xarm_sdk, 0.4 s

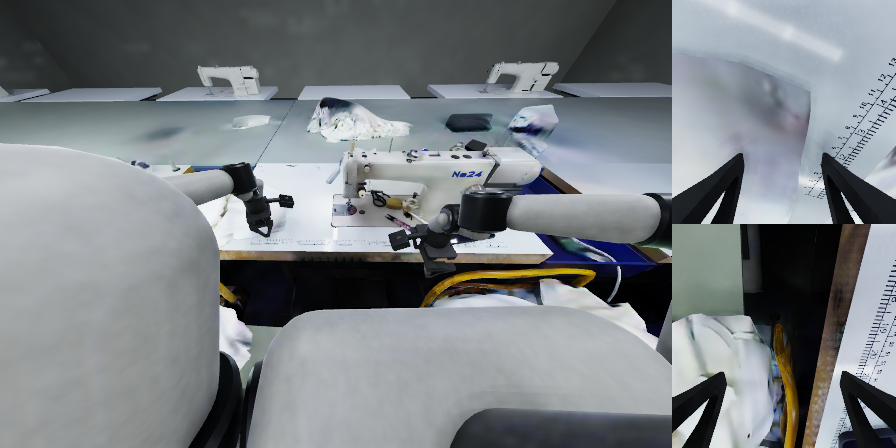R 342 -180 325, -1 0 -100, 100 1 -1, 89. L 487 294 309, 0 0 -100, -94 -34 0, 59. Base. Camera 63 59 773, 69 0 -73, -2 -100 -1
right.set_servo_cartesian([342.0, -180.2, 324.7, -179.3, 0.2, 90.6])
right.set_gripper_position(838)
left.set_servo_cartesian([486.5, 293.6, 309.2, 179.8, 0.1, -70.4])
left.set_gripper_position(559)
base.move(0.0, 0.0, 0.0)

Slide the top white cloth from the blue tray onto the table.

left.set_servo_cartesian([486.8, 293.1, 306.6, 179.9, 0.1, -70.4])
base.move(-0.3, 0.2, 0.0)
